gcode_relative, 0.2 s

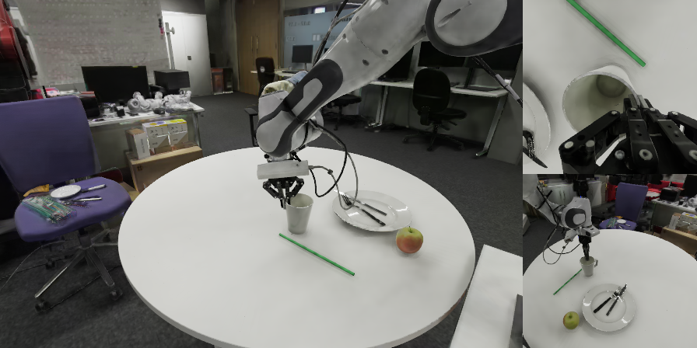R 638 -20 93, -9 -7 -99, 77 63 -12, 5. Camera 174 563 555, 63 -65 -43, -72 -69 -2

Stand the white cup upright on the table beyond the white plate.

G91 G1 X0.3 Y0.1 Z20.1 A0.0 B0.0 C0.0 S0.0
